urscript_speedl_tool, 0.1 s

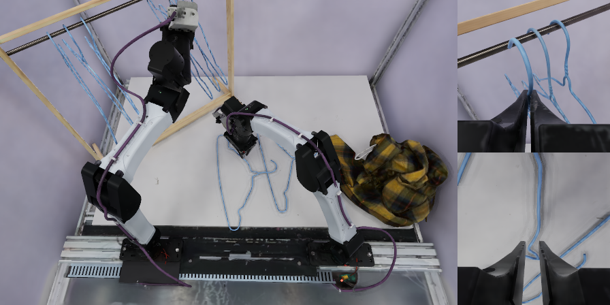R 24 897 501, -17 98 13, 74 4 67, 17. L -153 449 660, -5 -35 93, 96 25 15, 4. Camera 962, -3 87 49, 100 3 0

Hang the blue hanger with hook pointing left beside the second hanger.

speedl(in_tool([0.001, 0.002, 0.004, -0.02, 0.04, 0.00]), a=5) # right
rq_move(205) # right
speedl(in_tool([0.006, -0.003, 0.002, 0.01, 0.02, -0.01]), a=5) # left
rq_move(255) # left
